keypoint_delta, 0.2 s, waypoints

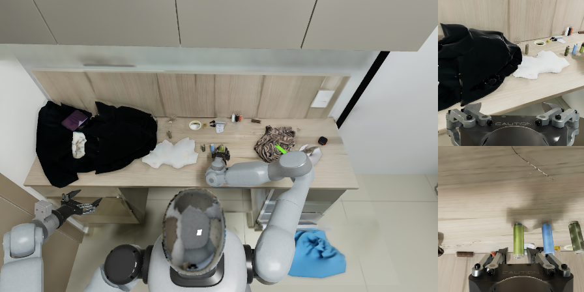R 47 1142 770, 10 51 85, -99 0 12, 33. L -500 995 432, 27 58 77, 94 1 -34, 101. Camera 1195, 2 83 56, 100 -2 0

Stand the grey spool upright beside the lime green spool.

R497469494503510494495502499
